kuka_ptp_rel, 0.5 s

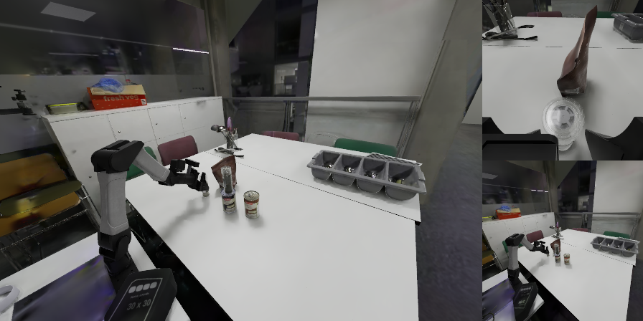R joints 24 109 51 29 19 10, 454 146 68, 89 3 -46, 4 -100 1, 74. Camera 27 -586 586, 65 64 -41, 68 -73 -6

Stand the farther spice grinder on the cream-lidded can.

PTP_REL {A1 0.04, A2 0.09, A3 0.00, A4 0.12, A5 0.06, A6 0.03}
GRIP(73.6)
